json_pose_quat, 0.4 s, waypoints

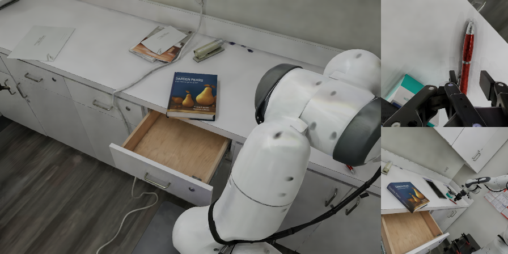R 567 -257 40, 12 7 -99, -64 77 -2, 37. Camera -200 2 860, 59 27 -76, 42 -91 1
{"arm": {"position": [0.567, -0.257, 0.040], "rotation": [0.071, -0.340, 0.938, 0.013], "gripper": 0.037}}

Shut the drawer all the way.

{"arm": {"position": [0.502, -0.128, 0.054], "rotation": [0.054, -0.272, 0.961, 0.017], "gripper": 0.036}}
